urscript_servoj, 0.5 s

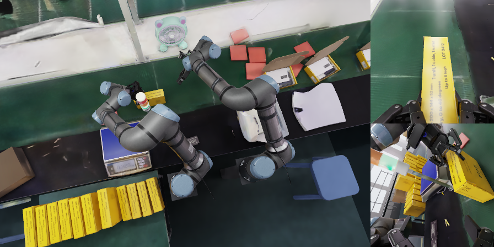R joints -69 -140 -61 -107 150 -67, 611 119 229, -59 71 -39, 54 -1 -84, 87. L joints -53 -125 -91 -78 60 132, 604 339 125, 1 -62 -79, -100 -2 1, 50. Camera 30 210 1485, 24 -6 -97, -21 -98 1
servoj([-1.2029, -2.4508, -1.0609, -1.8621, 2.6263, -1.1617]) # right
rq_move(2) # right
servoj([-0.9269, -2.1889, -1.5906, -1.3639, 1.0484, 2.3049]) # left
rq_move(108) # left

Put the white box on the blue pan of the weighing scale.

servoj([-1.2029, -2.4508, -1.0611, -1.8610, 2.6263, -1.1617]) # right
rq_move(0) # right
servoj([-0.9212, -2.1553, -1.5603, -1.4311, 1.0508, 2.3115]) # left
rq_move(225) # left
